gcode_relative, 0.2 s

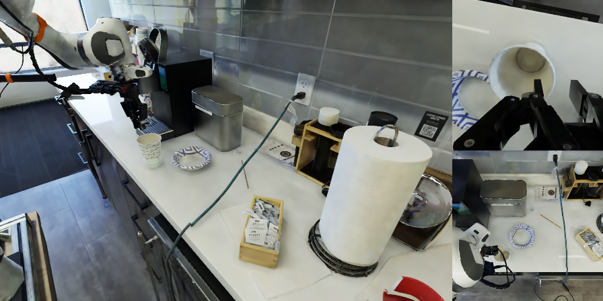R 482 238 150, 3 -15 -99, -23 96 -15, 36. Camera 260 -571 539, 52 67 -53, 80 -61 1

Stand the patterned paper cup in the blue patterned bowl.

G91 G1 X-0.2 Y-0.1 Z-2.1 A0.0 B0.0 C0.0 S35.5
